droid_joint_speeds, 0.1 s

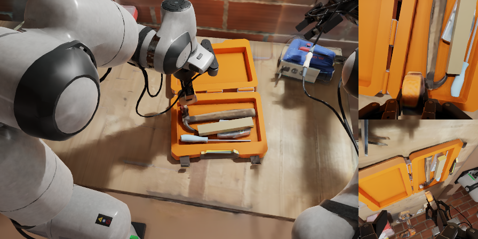R joints -12 54 -3 -49 45 67 83, 651 -233 247, -38 72 -58, -90 -14 41, 79. L joints -8 2 -11 -138 0 141 51, 466 113 133, 1 -3 -100, -94 -34 0, 32. Camera -107 -6 915, 51 14 -85, 15 -99 -8

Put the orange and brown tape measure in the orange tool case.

[0.00, 0.00, 0.00, 0.00, 0.00, 0.00, 0.00, 0.11, -0.05, 0.05, -0.03, 0.05, 0.01, 0.01, 0.04, 1.00]
